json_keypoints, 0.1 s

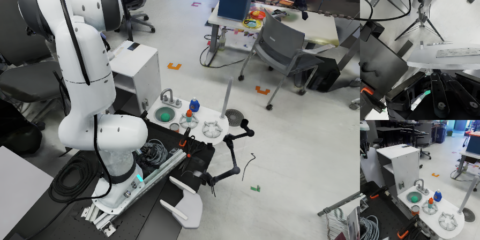R 345 396 401, -9 7 -99, 71 70 -1, 0. Camera -208 -369 1154, 55 29 -78, 47 -88 0
{"arm": {"points": [355.4, 387.7, 520.2, 338.0, 389.0, 401.1, 352.3, 403.0, 400.8]}}

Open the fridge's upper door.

{"arm": {"points": [334.7, 390.9, 524.1, 318.2, 395.0, 404.9, 333.7, 407.7, 404.9]}}
